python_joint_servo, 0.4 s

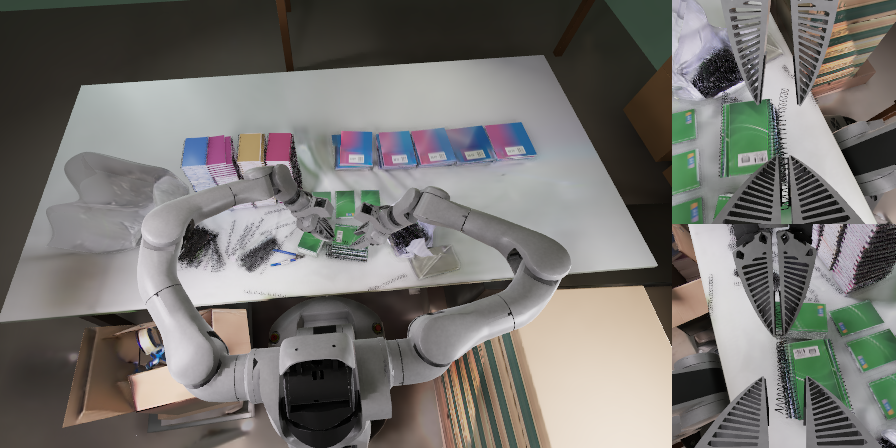R joints 37 -76 -112 -130 67 -52 25, 447 -136 191, 17 44 -88, 93 -37 0, 42. L joints -31 31 114 -91 -50 22 -54, 472 -51 174, -16 -44 -88, -94 33 0, 8. Camera -99 -31 1310, 48 -3 -88, -9 -100 -1
right.servo_j([0.645, -1.334, -1.961, -2.267, 1.166, -0.906, 0.442])
right.gripper.move(0.042)
left.servo_j([-0.543, 0.542, 1.988, -1.588, -0.881, 0.376, -0.951])
left.gripper.move(0.008)

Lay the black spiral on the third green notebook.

right.servo_j([0.619, -1.311, -1.965, -2.259, 1.173, -0.886, 0.420])
right.gripper.move(0.041)
left.servo_j([-0.543, 0.542, 1.987, -1.588, -0.879, 0.373, -0.952])
left.gripper.move(0.002)
